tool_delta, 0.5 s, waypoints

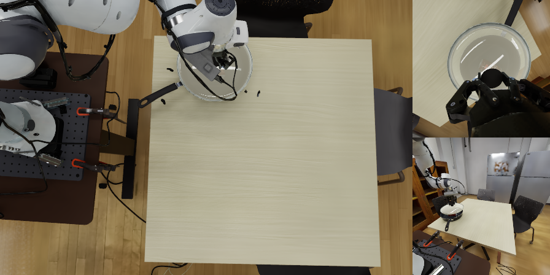R 29 924 363, 0 100 0, -75 0 66, 58. Camera 1103, 0 99 10, 100 0 0

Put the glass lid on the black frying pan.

R494503511500500500460
